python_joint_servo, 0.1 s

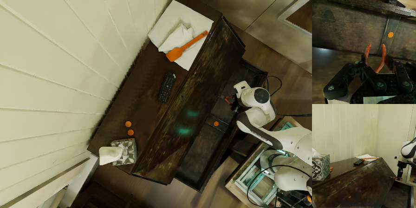R joints -21 -7 7 -150 9 147 -44, 430 -97 159, 6 5 -100, -39 92 3, 50. Camera 701 264 1672, 3 -3 -100, -75 -67 0
arm.servo_j([-0.364, -0.116, 0.125, -2.619, 0.162, 2.570, -0.760])
arm.gripper.move(0.050)

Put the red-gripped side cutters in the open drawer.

arm.servo_j([-0.365, -0.033, 0.092, -2.751, 0.246, 2.813, -0.907])
arm.gripper.move(0.009)
